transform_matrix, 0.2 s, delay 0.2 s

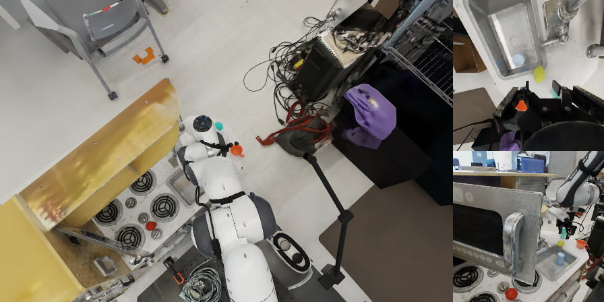R 631 -293 149, 2 -3 -100, 98 -21 2, 63. Camera 284 -105 1478, 21 -17 -96, -64 -77 0
matrix: 0.211 0.977 0.016 0.631 0.977 -0.210 -0.026 -0.293 -0.022 0.021 -1.000 0.149; gripper: 0.063

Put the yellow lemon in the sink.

matrix: 0.243 0.970 -0.001 0.633 0.970 -0.243 0.000 -0.292 0.000 -0.001 -1.000 0.140
